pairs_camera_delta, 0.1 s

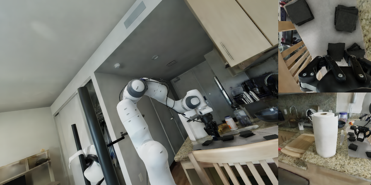R 512 298 748, 36 90 -24, 79 -16 60, 43. Camera 346, -38 -90 22

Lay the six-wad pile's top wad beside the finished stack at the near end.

position x=-53 y=+21 z=-10 rotation rx=-2.5 ry=-9.0 rz=+1.4 grip=-11
